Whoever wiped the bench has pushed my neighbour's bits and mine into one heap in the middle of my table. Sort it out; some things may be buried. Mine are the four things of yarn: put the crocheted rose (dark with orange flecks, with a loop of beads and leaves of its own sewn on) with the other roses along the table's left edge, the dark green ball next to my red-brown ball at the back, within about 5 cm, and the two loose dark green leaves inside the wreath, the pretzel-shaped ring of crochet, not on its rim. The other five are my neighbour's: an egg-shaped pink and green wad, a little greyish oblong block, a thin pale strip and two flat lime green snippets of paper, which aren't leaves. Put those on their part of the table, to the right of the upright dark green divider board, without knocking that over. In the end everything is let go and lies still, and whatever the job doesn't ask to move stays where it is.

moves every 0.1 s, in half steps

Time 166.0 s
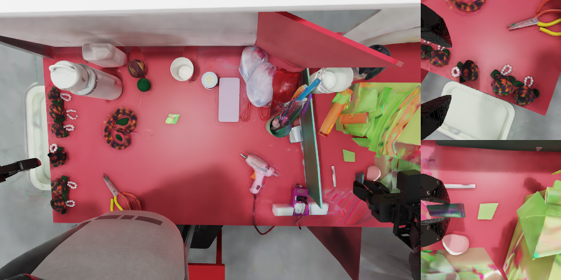C596 R609697198497598520599501513022e580555161 L354675211505600497406504467078e318548166

R502570510
R503544504
R504522497
R504508497500500498516
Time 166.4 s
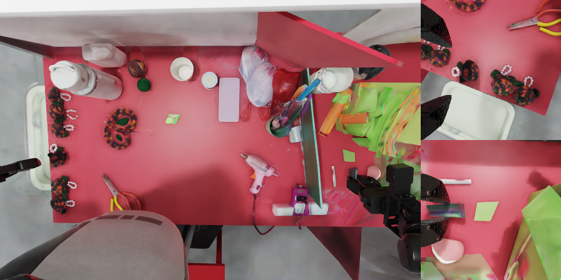C596 R609705199496598520599501513022e581562167 L354675211505600497406504467078e318548166

R502504500500500498516
R502502500502500500514
R500502500500500500506
R501502496
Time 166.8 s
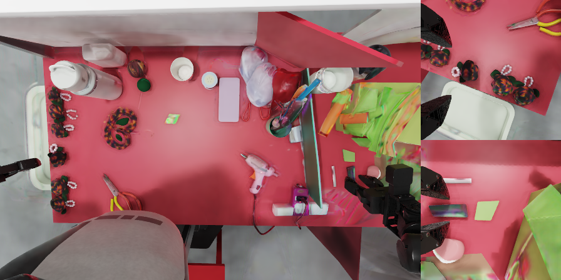C596 R609705199497598520599500513036e581562167 L354675211505600497406504467078e318548166

hold
hold
hold
R497460493
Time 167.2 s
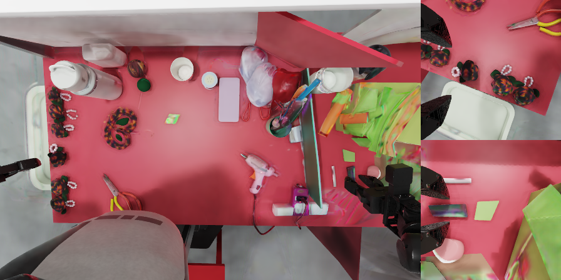C596 R609706199497598520599500513036e581562167 L354675211505600497406504467078e318548166

R492420487
R473396495
R448396504e471402455
R434396508e465402466
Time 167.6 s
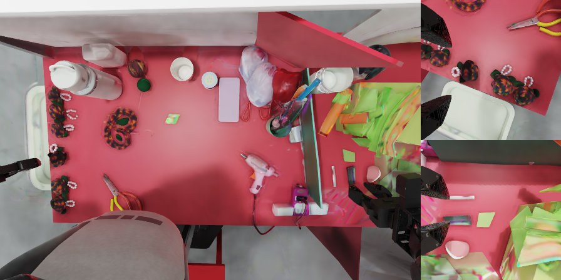C596 R602685197497598520599500513036e576544155 L354675211505600497406504467078e318548166

R435396500
R427404503
R418412509
R419444511500504500500
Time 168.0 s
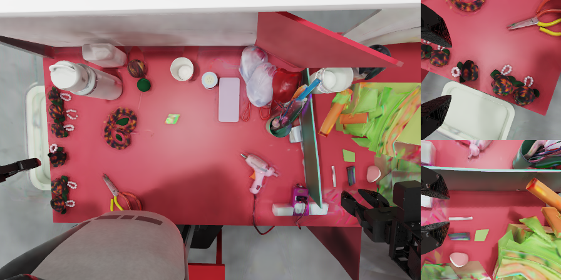C596 R589668198497598520599500513036e568529149 L354675211505600497406504467078e318548166

R427470512498508500500
R429484509496510503500e488476510
R431492513496508501500e497482517
R429500511494508501500
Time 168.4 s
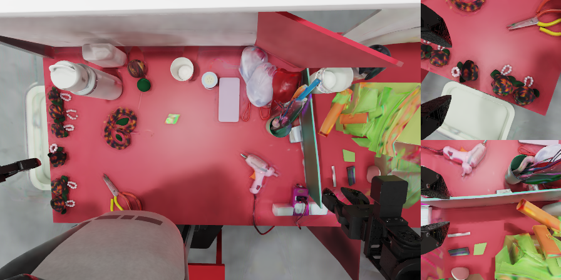C596 R575664200499598519600500505036e565524149 L354675211505600497406504467078e318548166

R425504514494508503500
R426506520496508503500
R427510522498506502500
R427512522498506502500
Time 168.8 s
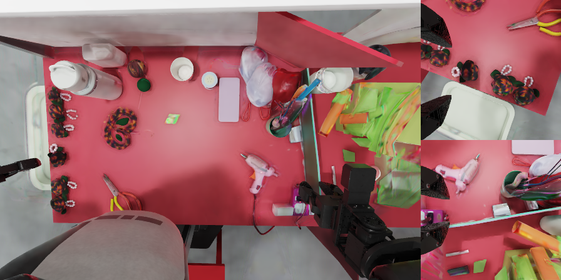C596 R559666204499599516600501498036e568527153 L354675211505600497406504467078e318548166

R429514523496506501500
R430516527496506501500
R430516527496506503500
R432516527498506502505e529542545
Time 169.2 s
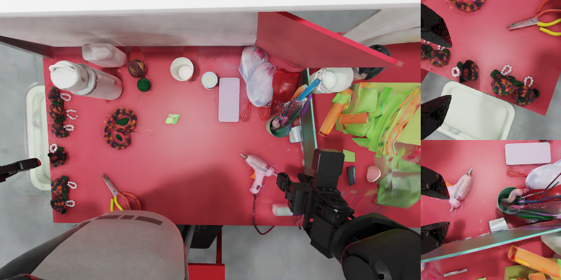C596 R547669209500599513600501493036e573534158 L354675211505600497406504467078e318548166

R432518529498506502505e528548550
R429520523496506503500
R429518525496506503500
R428518526496506503500
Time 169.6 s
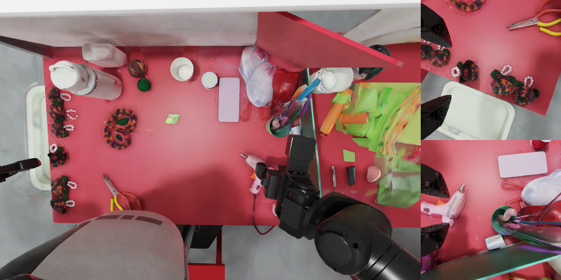C596 R534672215501599512599501487041e579546168 L354675211505600497406504467078e318548166

R430518527498508502500
R429518525498508502500
R431518523496506503500
R431518525496506503500
